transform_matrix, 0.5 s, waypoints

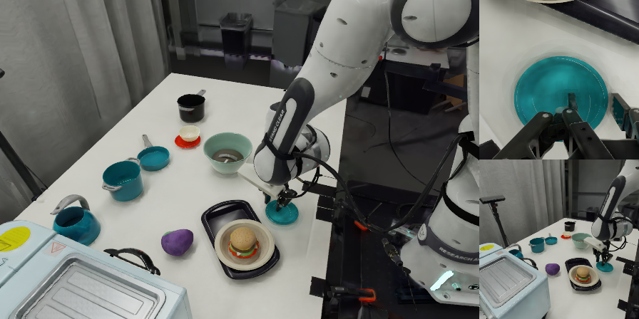R 408 -122 21, 0 1 -100, 89 -46 -1, 40. Camera 327 517 751, 21 -73 -65, -96 -28 0
matrix: 0.459 0.889 0.001 0.408 0.888 -0.459 0.014 -0.122 0.013 -0.005 -1.000 0.021; gripper: 0.040

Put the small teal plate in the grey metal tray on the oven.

matrix: 0.458 0.889 0.000 0.413 0.889 -0.458 0.005 -0.125 0.005 -0.003 -1.000 -0.003
